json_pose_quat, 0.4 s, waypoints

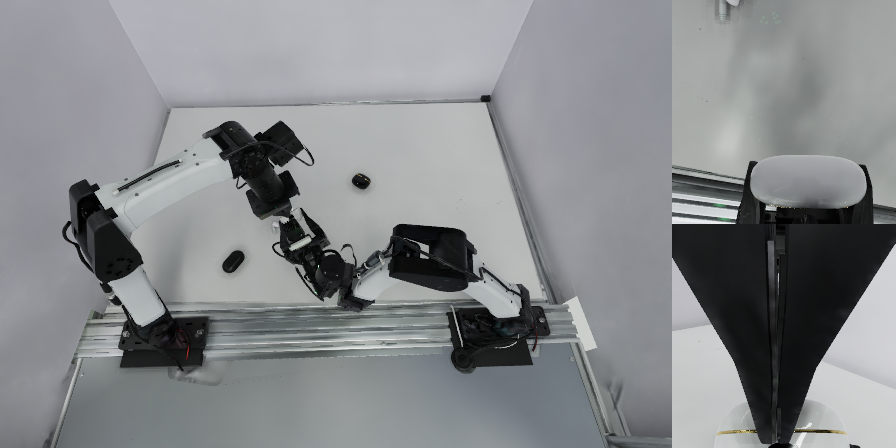R 224 88 156, 89 43 12, 40 -89 23, 54. L 224 99 193, 4 -21 -98, 38 -90 20, 0. Camera -197 -12 876, 49 0 -87, -3 -100 -2
{"right": {"position": [0.224, 0.088, 0.156], "rotation": [0.079, -0.623, -0.223, -0.746], "gripper": 0.054}, "left": {"position": [0.224, 0.099, 0.193], "rotation": [0.105, 0.975, 0.195, -0.003], "gripper": 0.000}}

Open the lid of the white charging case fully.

{"right": {"position": [0.224, 0.088, 0.155], "rotation": [0.076, -0.625, -0.222, -0.745], "gripper": 0.044}, "left": {"position": [0.234, 0.099, 0.183], "rotation": [0.114, 0.973, 0.203, -0.002]}}
